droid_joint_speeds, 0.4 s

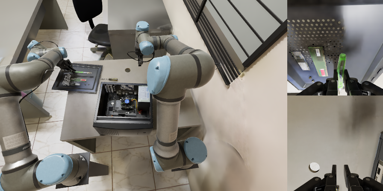R joints 94 -59 85 -116 -89 94, 660 -126 195, -1 0 -100, -100 0 1, 17. L joints 99 -31 60 -105 -124 -66, 745 415 54, -9 -57 -82, 98 -17 1, 13. Camera -59 -14 980, 48 -12 -87, -13 -99 6

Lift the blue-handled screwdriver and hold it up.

[-0.15, -0.11, 0.36, -0.25, 0.00, -0.53, 0.80, 0.00, 0.00, 0.00, 0.00, 0.00, 0.00, 1.00]
